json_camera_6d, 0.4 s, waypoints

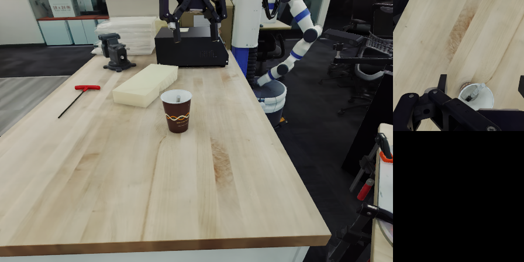R 1 -196 505, 9 96 27, -89 20 -42, 88. Camera 385, -2 -83 -56
{"arm": {"position": [0.001, -0.196, 0.505], "rotation": [0.456, 0.204, -0.866, -0.886, 0.198, -0.419], "gripper": 0.088}}

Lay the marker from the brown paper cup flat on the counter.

{"arm": {"position": [-0.053, -0.168, 0.578], "rotation": [0.244, 0.148, -0.958, -0.962, 0.158, -0.221], "gripper": 0.088}}
